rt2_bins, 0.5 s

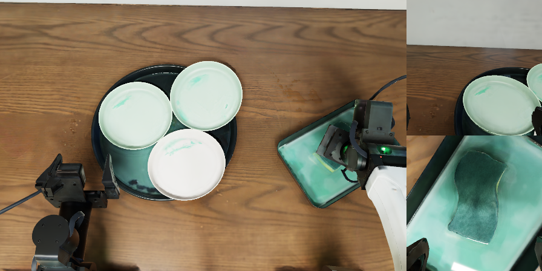R 295 -300 114, 38 -17 -91, -42 -91 0, 83. L 242 250 175, 99 1 -14, 1 -100 2, 95. Camera 29 16 901, 35 0 -94, 2 -100 1

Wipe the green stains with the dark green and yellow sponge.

0 143 122 98 128 127 130 35 128 128 128 128 128 128 1
